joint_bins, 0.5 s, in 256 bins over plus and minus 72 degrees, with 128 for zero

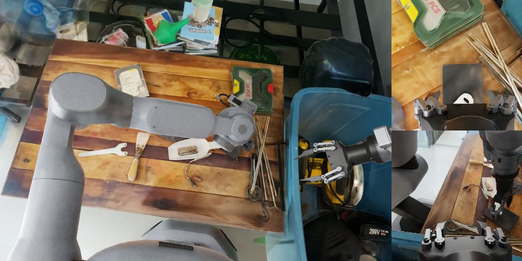R joints -93 -15 50 96 54 13 -86, 330 -291 207, -18 68 -71, 97 25 0, 57. L joints 151 83 -101 -89 -152 26 -61, 455 -128 27, 23 -12 -97, -47 -88 0, 89. Camera 136 -32 946, 34 4 -94, 13 -99 0

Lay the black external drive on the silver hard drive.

128 128 128 128 128 128 128 165 132 128 127 129 131 127 127 138
